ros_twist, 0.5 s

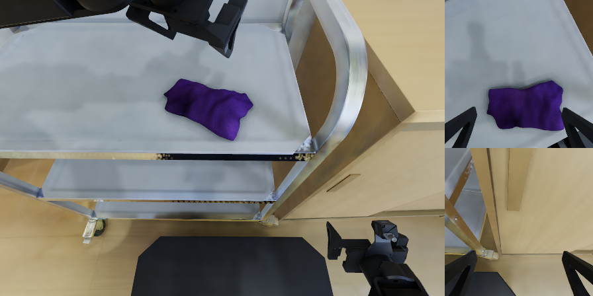R 299 -279 -213, 83 -8 -55, 0 -99 14, 99. L 513 65 115, 37 -20 -91, -47 -88 0, 99. Base. Camera 219 27 289, 51 1 -86, 1 -100 0

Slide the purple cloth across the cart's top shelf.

right_twist: {linear: {x: 0.000, y: 0.000, z: 0.000}, angular: {x: 0.00, y: 0.00, z: 0.00}}
right_gripper: {position: 0.099}
left_twist: {linear: {x: -0.039, y: -0.008, z: -0.097}, angular: {x: 0.01, y: -0.02, z: -0.01}}
left_gripper: {position: 0.099}
cmd_vel: {linear: {x: 0.000, y: 0.000}, angular: {z: 0.000}}
